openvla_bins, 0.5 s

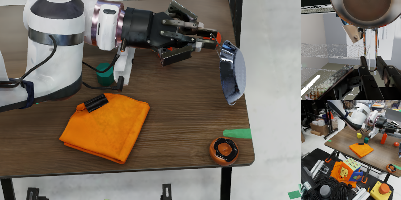R 112 -115 884, 99 15 -5, 16 -88 44, 22. Camera 930, 0 -47 -88

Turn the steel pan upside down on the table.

128 128 128 128 128 128 0
